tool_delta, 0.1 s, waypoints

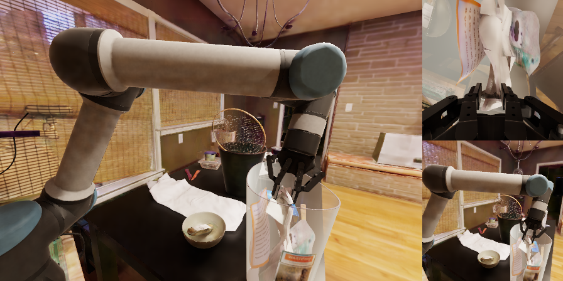R 180 212 371, -30 93 -21, 89 19 -42, 27. Camera 510, 0 21 98, 100 -1 0

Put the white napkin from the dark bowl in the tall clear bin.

R512506535499500500473
